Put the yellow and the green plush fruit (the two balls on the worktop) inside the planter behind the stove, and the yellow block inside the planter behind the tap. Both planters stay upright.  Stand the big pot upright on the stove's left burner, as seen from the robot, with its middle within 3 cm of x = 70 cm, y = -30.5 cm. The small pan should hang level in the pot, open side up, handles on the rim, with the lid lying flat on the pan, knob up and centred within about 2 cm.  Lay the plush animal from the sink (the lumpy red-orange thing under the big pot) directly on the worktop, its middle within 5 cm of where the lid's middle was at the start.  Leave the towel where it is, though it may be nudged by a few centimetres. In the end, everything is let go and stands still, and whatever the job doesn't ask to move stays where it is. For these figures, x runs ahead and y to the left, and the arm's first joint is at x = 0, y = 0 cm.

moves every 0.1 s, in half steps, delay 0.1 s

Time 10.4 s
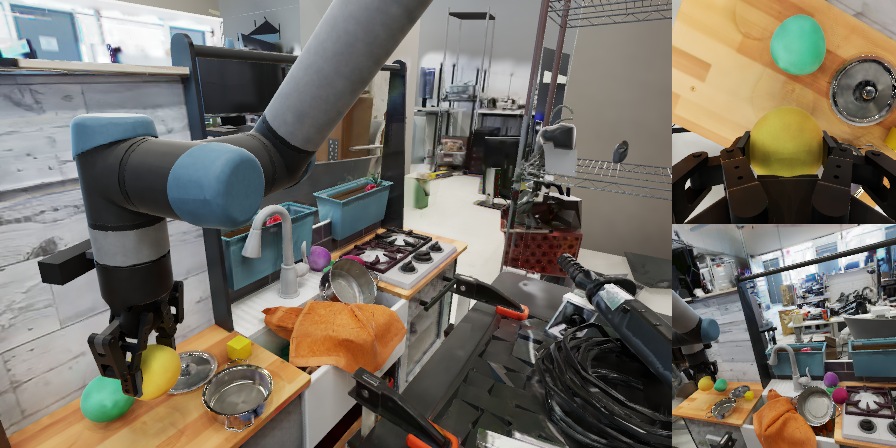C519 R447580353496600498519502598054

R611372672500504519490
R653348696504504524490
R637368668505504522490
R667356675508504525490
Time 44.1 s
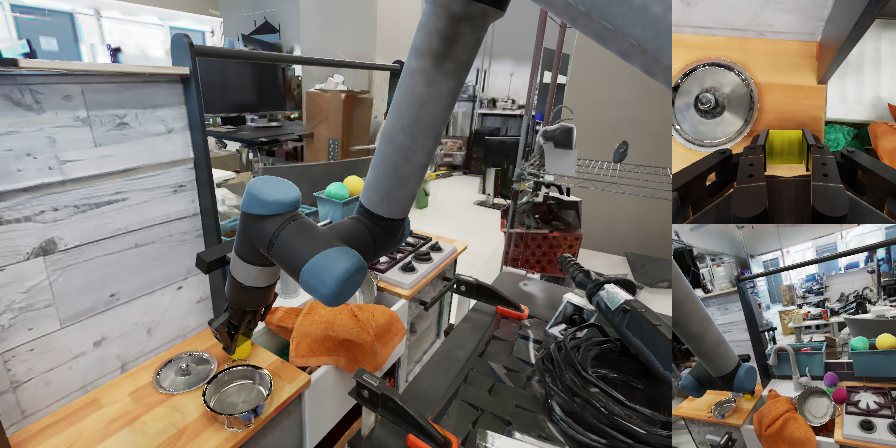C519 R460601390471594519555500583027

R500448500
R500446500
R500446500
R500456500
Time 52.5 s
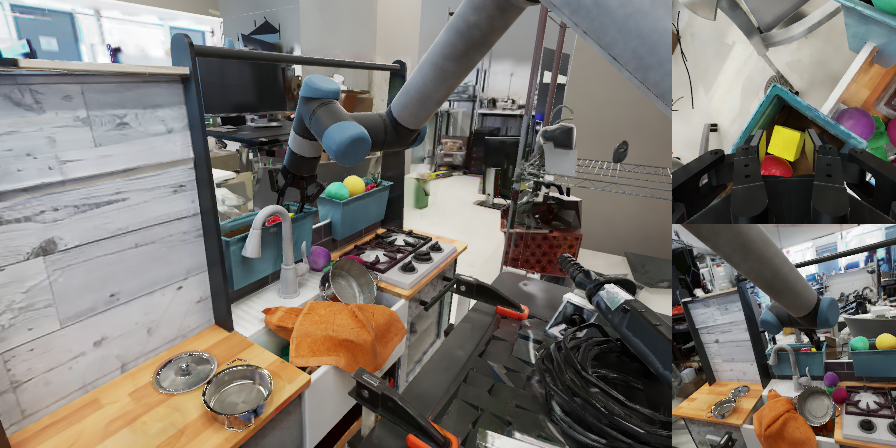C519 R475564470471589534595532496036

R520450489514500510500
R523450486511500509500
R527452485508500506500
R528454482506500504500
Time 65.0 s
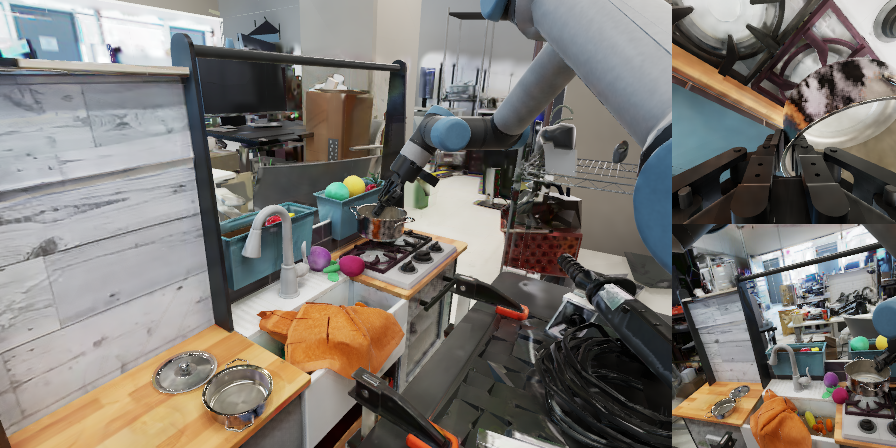C519 R530577497446584494505496400007

hold
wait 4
R498510501499500498493
R499520503499500496493
R499530504498500494493
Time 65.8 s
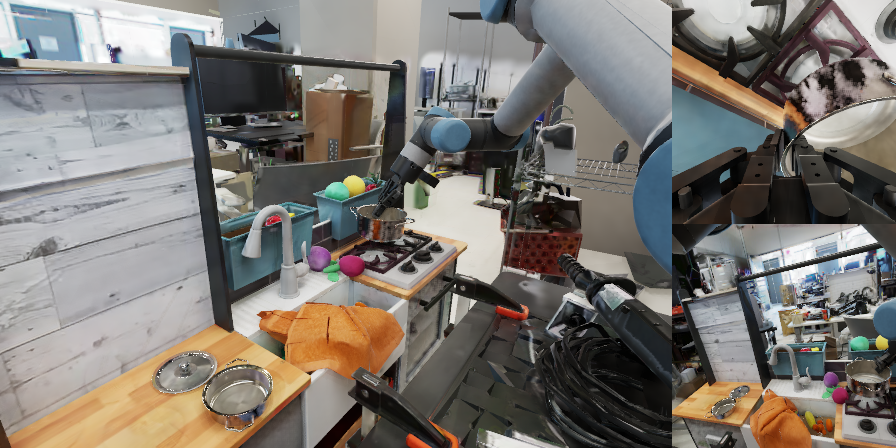C519 R530578498446584494505496400007

R498538507498500492493
R497542505498500494493
R495544504
R494544502
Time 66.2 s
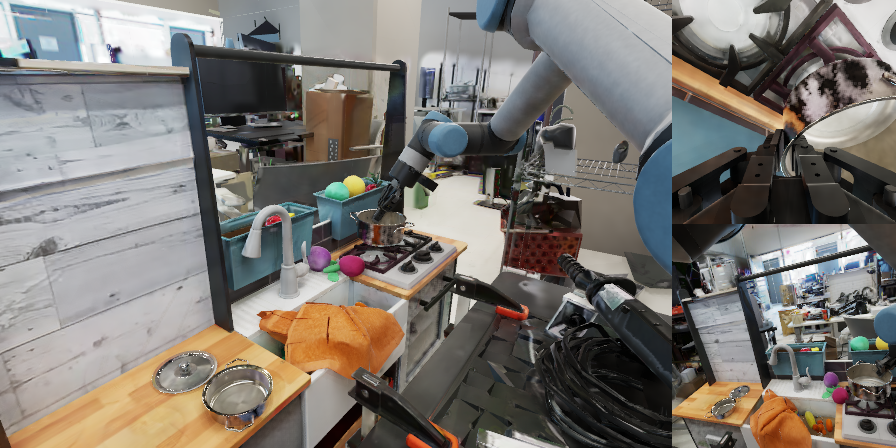C519 R530582498448585494504495400007

R494544502
R496536501
R496526501
R497516499
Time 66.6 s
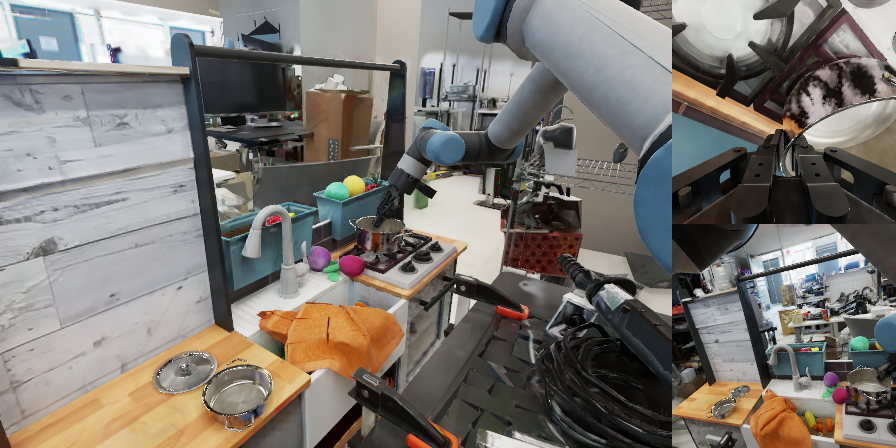C519 R530587499449586493504495400007

R497510499
R497506499501498497517
R497506499501498497517
R497504499501498497517
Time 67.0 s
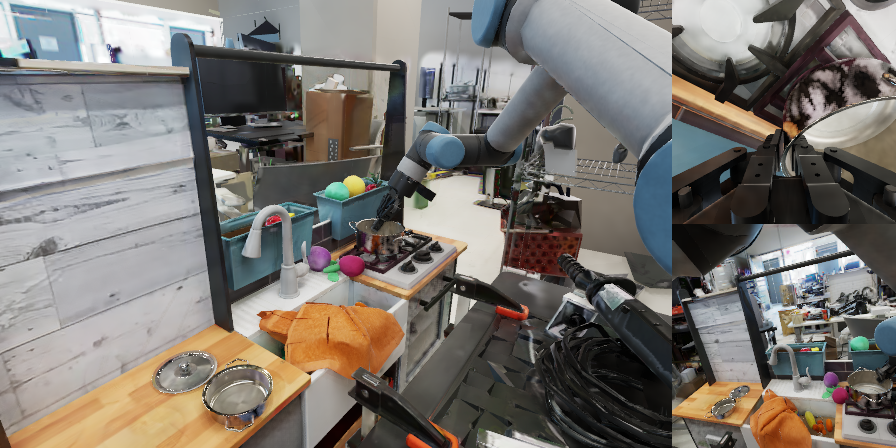C519 R530588499449586493504495400007

R497502499500500500517
R504492501500500500512
R511480501
R515470501
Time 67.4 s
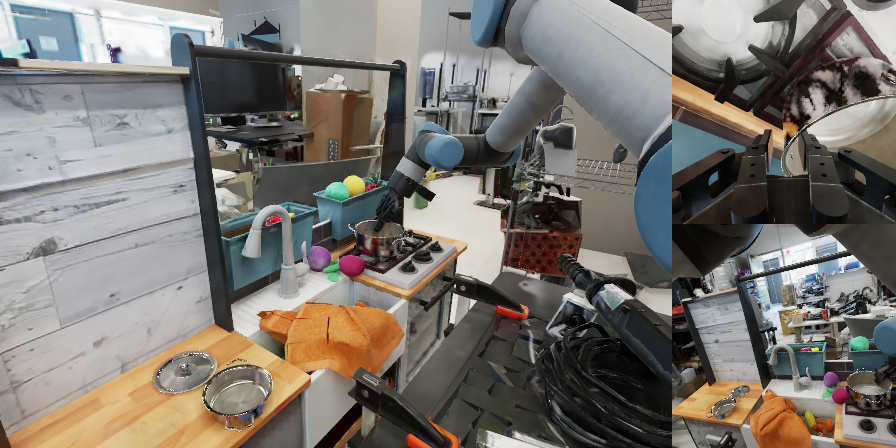C519 R530589499449586493505495400024

R518460503
R518454503
R516450503
R513448502
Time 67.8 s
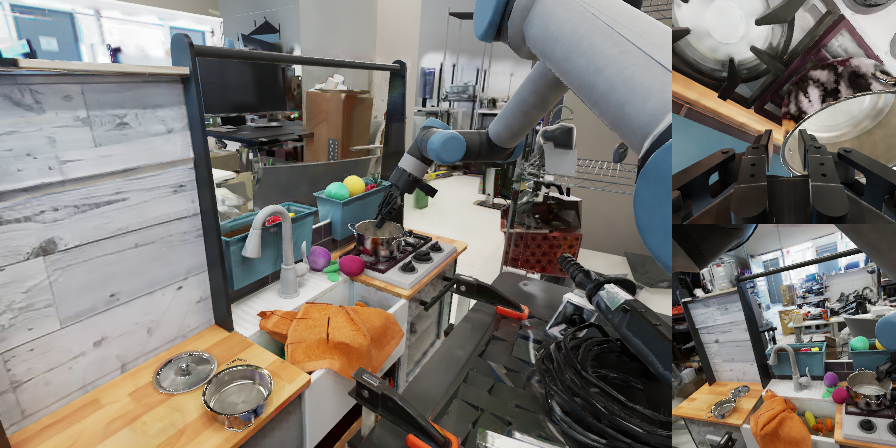C519 R531586499449586493505495400024

R511446503
R511444501500500500506
R509444501500500500506
R509456501500500500506
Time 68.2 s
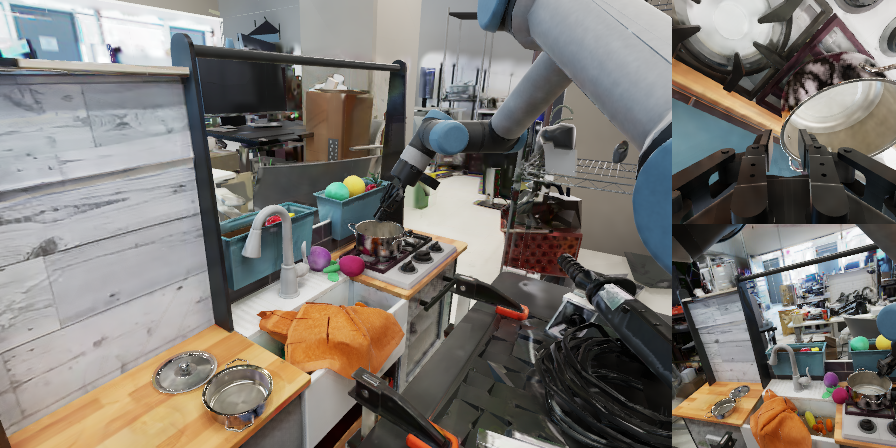C519 R532580499449586493505495400024

R507466502500500500506
R507478502
R504484501
R505486503
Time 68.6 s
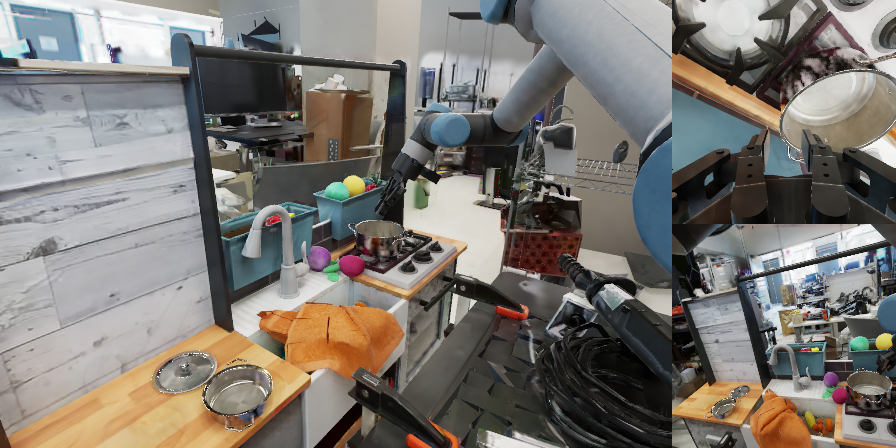C519 R533577499449586493505494400030

R505488503
R505490503
R503492501
hold
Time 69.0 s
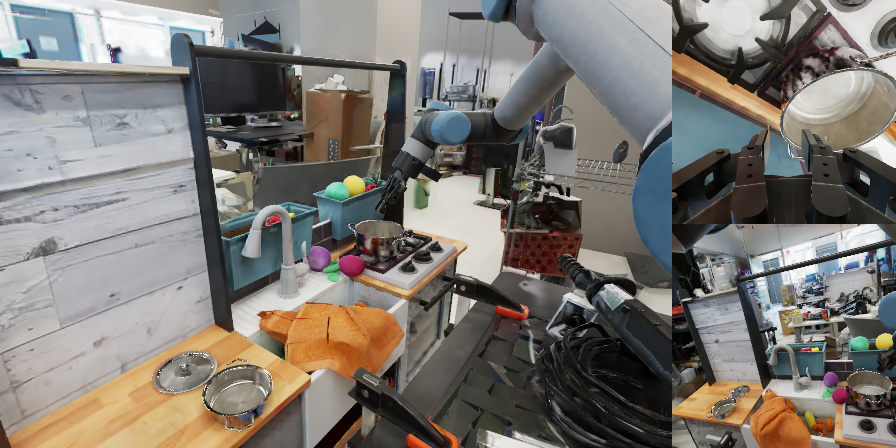C519 R533576499449586493505495400030

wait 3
R499504498
hold
hold
R478496478501496497500
R421482421501482491500
R348460331505462482500
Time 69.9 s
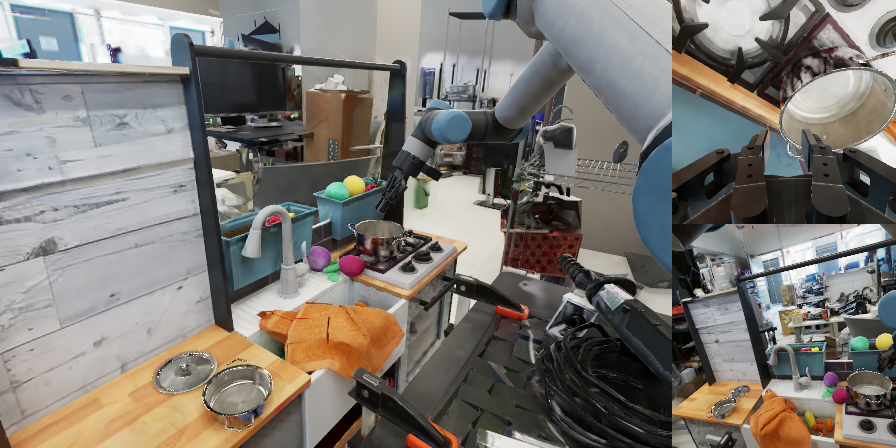C519 R533575498450586493505495400030

R357460341505464482500
R314442256508448474500
R358454305506460479500
R338442225510446472500
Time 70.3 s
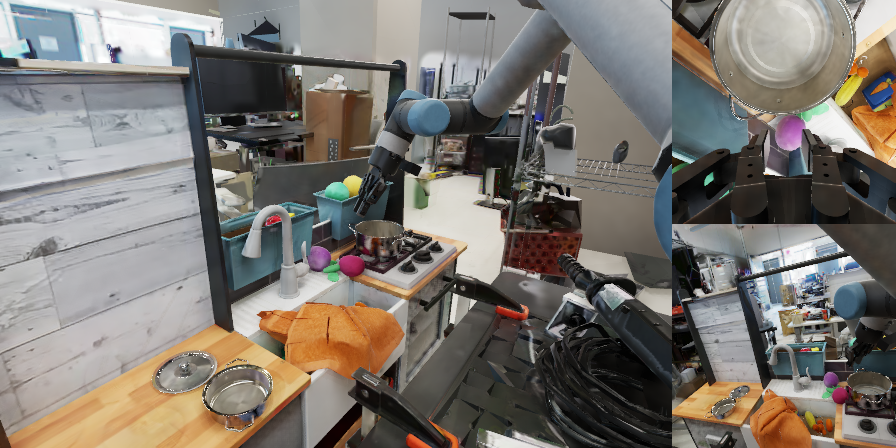C519 R515571478458590487520495402030

R380454283508458479500
R374444211512444473500
R409458275510456480500
R416452226513448477500
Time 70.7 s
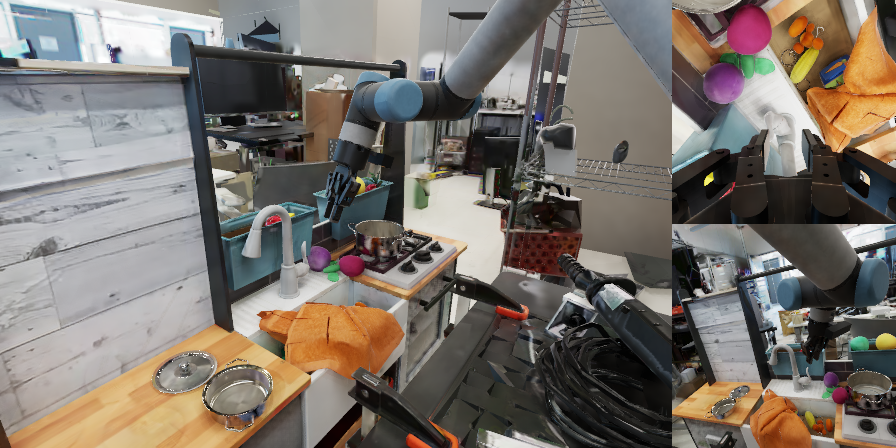C519 R499565449471594483539496408030

R443466294509460482500
R454464277511458482500
R470472312510464484500
R482478361507474489500
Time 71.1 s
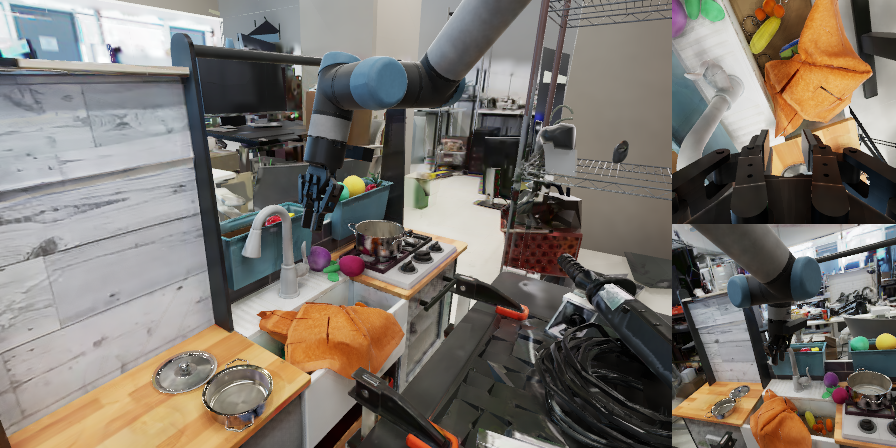C519 R491560421482597483555495416030

R489486409506482492500
R494492449503490497500
R496496476
R496496489
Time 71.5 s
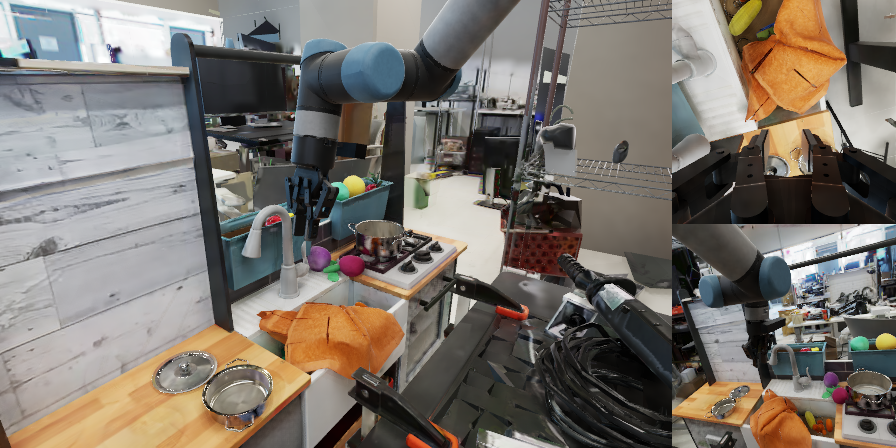C519 R489558408487598484561495421030

R498498494
hold
hold
hold
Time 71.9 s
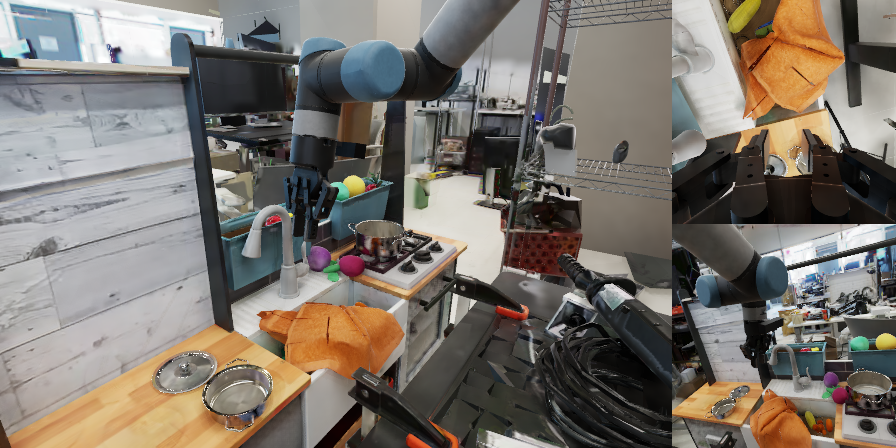C519 R489558406487598484562495422030

hold
R484514489501496497500
R441554454506482494500
R387606400515466489500
R340660340523448486500
R363642358521456487500
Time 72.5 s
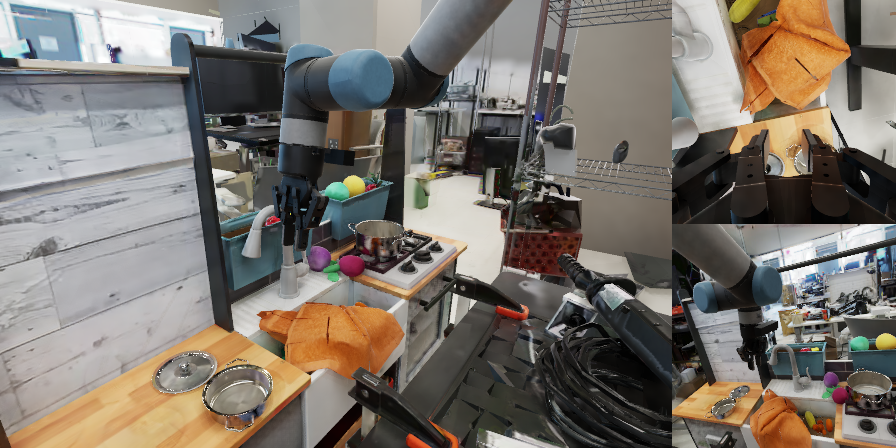C519 R483563401490599486567496426030

R353662323523450488500
R397620365518464492500
R401626352518462492500
R422608370515468495500
